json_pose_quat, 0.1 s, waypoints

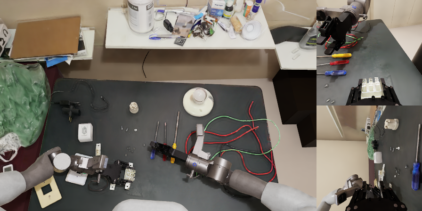R 371 -13 126, 42 89 -15, -2 -16 -99, 31. L 274 83 68, -15 -91 -38, -99 17 -1, 42. Camera 48 -16 1198, 42 -1 -91, -2 -100 0
{"right": {"position": [0.371, -0.013, 0.126], "rotation": [0.632, -0.744, 0.147, -0.159], "gripper": 0.031}, "left": {"position": [0.274, 0.083, 0.068], "rotation": [0.421, 0.533, -0.637, 0.363], "gripper": 0.042}}

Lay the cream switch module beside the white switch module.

{"right": {"position": [0.368, -0.006, 0.127], "rotation": [0.665, -0.714, 0.152, -0.155], "gripper": 0.032}, "left": {"position": [0.267, 0.082, 0.050], "rotation": [0.436, 0.528, -0.628, 0.369], "gripper": 0.000}}
